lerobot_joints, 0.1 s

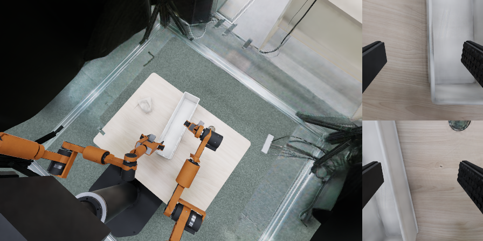R joints 142 -100 -94 -48 1 89 8, 586 -126 161, 18 11 -98, 5 -99 -10, 73. L joints -94 -112 157 -80 27 96 -75, 416 15 129, 40 7 -92, 19 -98 0, 72. Camera 375 -192 1202, 19 15 -97, 62 -78 0
{"right_j1.pos": 142.0, "right_j2.pos": -99.7, "right_j3.pos": -93.9, "right_j4.pos": -48.3, "right_j5.pos": 1.4, "right_j6.pos": 89.4, "right_j7.pos": 8.3, "right_grip.pos": 100, "left_j1.pos": -94.4, "left_j2.pos": -111.5, "left_j3.pos": 157.5, "left_j4.pos": -80.4, "left_j5.pos": 27.4, "left_j6.pos": 96.2, "left_j7.pos": -75.4, "left_grip.pos": 99}

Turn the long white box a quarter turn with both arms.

{"right_j1.pos": 145.0, "right_j2.pos": -104.5, "right_j3.pos": -95.9, "right_j4.pos": -38.5, "right_j5.pos": -2.4, "right_j6.pos": 83.3, "right_j7.pos": 8.5, "right_grip.pos": 100, "left_j1.pos": -94.4, "left_j2.pos": -111.5, "left_j3.pos": 157.5, "left_j4.pos": -80.4, "left_j5.pos": 27.4, "left_j6.pos": 96.2, "left_j7.pos": -75.4, "left_grip.pos": 99}
